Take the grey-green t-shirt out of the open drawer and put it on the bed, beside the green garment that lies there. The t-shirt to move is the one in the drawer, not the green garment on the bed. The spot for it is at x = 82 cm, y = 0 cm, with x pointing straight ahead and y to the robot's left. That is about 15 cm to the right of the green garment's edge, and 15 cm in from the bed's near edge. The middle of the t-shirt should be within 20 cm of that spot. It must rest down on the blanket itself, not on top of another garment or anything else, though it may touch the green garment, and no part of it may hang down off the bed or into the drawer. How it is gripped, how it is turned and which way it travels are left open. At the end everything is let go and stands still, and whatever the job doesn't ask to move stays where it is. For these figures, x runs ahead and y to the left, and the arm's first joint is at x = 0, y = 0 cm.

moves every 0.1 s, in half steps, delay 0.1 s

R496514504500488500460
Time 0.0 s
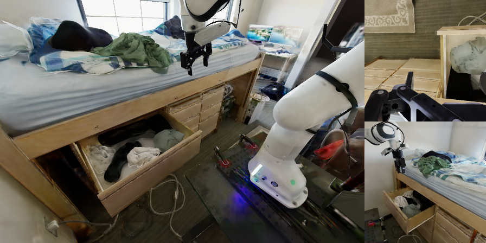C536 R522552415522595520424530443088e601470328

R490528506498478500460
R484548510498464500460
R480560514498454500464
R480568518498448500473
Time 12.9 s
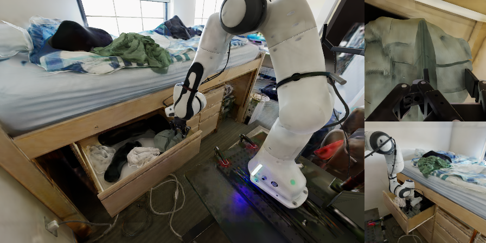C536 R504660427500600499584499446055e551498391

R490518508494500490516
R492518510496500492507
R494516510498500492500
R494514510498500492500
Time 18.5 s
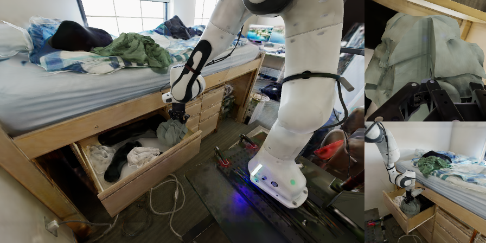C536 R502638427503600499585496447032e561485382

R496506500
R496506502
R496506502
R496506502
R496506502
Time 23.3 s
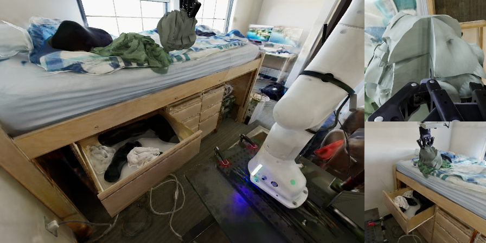C536 R505510462484597519553525419032e588469357

R503486590510504498490
R501492596510504500490
R499494602512504500490
R497494612512504502490
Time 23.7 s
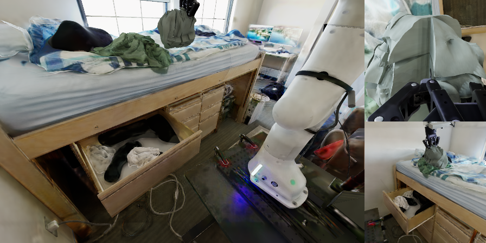C536 R504509473483596522552528419032e585470363

R499494592510504500490
R497494596510504500490
R495494600512502502490
R493492610512502504490
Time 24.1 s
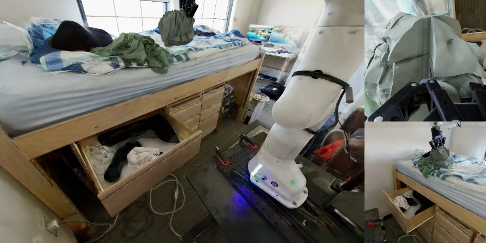C536 R504509485482595525551531420032e581473370

R497494590510504502490
R495504592510504504490
R491510594512502504490
R489516604512502506490
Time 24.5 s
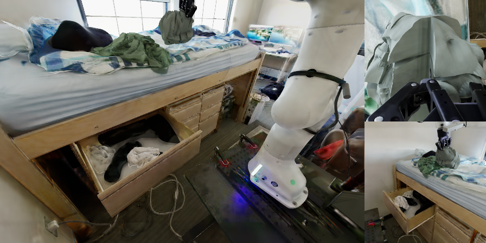C536 R503510497480593530551535421032e578476378

R491514582510502506490
R491532572506504504490
R491544562502502500490
R490550556
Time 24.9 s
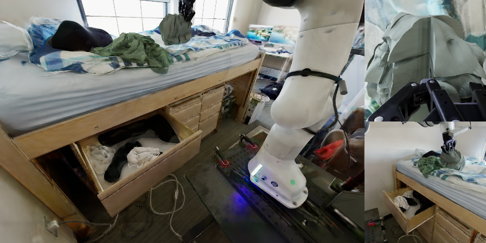C536 R502515507479592533550539423032e575480384

R492546552
R494542544
R496532532502504500490
R498526522
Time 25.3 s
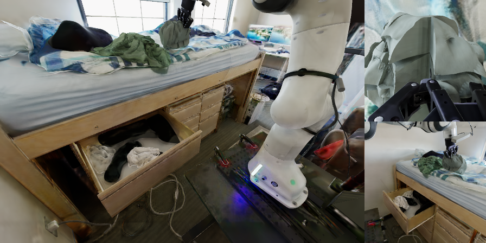C536 R501523513479593532551538422032e573483388

R498522516
R500520514
R500520514500502500490
R502522512
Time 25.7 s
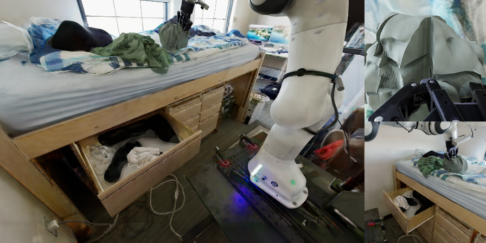C536 R500526514480593532550538422032e573484390

R502524510
R502520510
R502514508
R504512506
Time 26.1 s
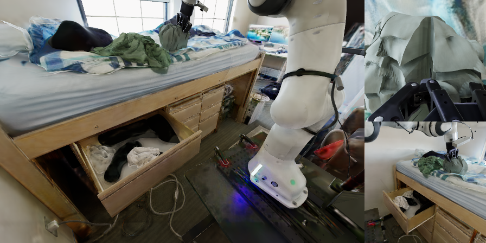C536 R500528515480593531551537422032e572485390

R504510506
R504510506
R504510506
R504510504
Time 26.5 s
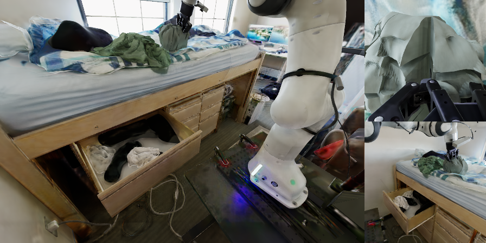C536 R500528515479593532550538422032e572485391

R504508502
R504506502
R504504500
R504504500
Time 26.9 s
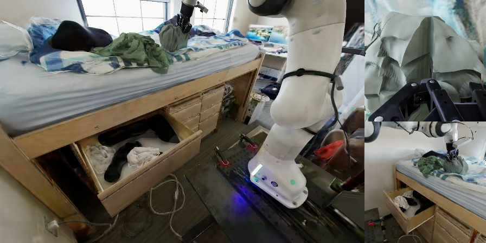C536 R500529516479592532550538422032e572485391

R504504500
R502502498
R502502498
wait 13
R502500498500500498535
R502500498500500498536
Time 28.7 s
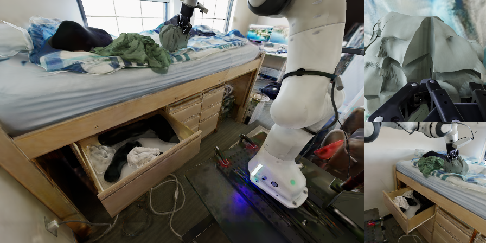C536 R500530516479593532550538422032e572485391

R502500498500500498535
R500496498500500500528
R498492500500500500519
R498488500502500500510
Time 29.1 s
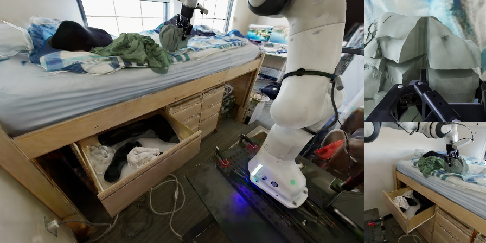C536 R501531516480593531550537422061e572485391

R498490500
R498492500
R498494500
hold
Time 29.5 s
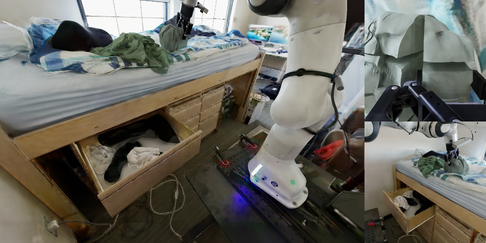C536 R500530515480593532550538422067e573485390

hold
hold
hold
hold
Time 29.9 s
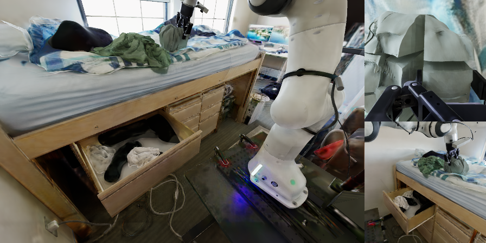C536 R500529515480593532550538422067e573485390

R500498502
R502494500
R506482494
R508472488
R516450474
R524430462
R532406450
